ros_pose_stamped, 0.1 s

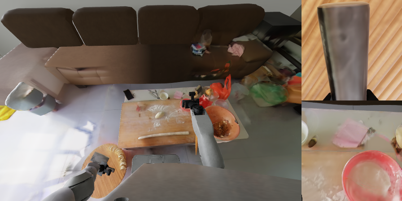R 592 -282 709, 78 -6 -62, 2 -99 12, 89. L 72 497 263, -7 -20 -98, -95 32 0, 29. Base. Camera 158 59 1437, 52 -1 -86, -1 -100 0
right_pose: {position: {x: 0.5920, y: -0.2823, z: 0.7085}, orientation: {x: 0.901, y: 0.033, z: 0.431, w: 0.048}}
right_gripper: {position: 0.0893}
left_pose: {position: {x: 0.0716, y: 0.4968, z: 0.2633}, orientation: {x: 0.578, y: -0.809, z: 0.062, w: 0.085}}
left_gripper: {position: 0.0285}
base: {forward: 0.0000, left: 0.0000, turn_left: 0.000}

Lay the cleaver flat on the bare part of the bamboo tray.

left_pose: {position: {x: 0.0827, y: 0.4941, z: 0.2646}, orientation: {x: 0.579, y: -0.808, z: 0.068, w: 0.084}}
left_gripper: {position: 0.0000}
base: {forward: -0.0001, left: 0.0001, turn_left: 0.000}
